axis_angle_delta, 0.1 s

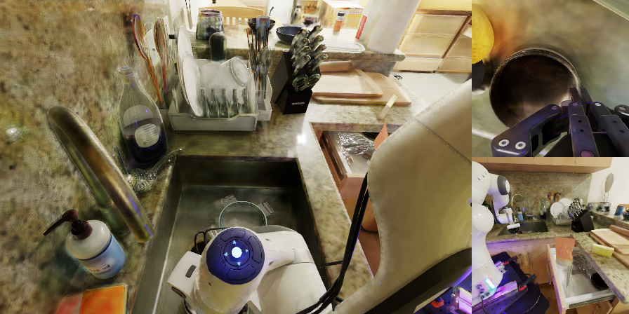R 409 574 33, 11 11 -99, -95 31 -7, 7. Camera 277 616 650, 58 -45 -68, -59 -81 3

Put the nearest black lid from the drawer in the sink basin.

position: -0.5 0.0 -1.4; rotation: -0.15 0.75 0.65 1.4; gripper: 3.0
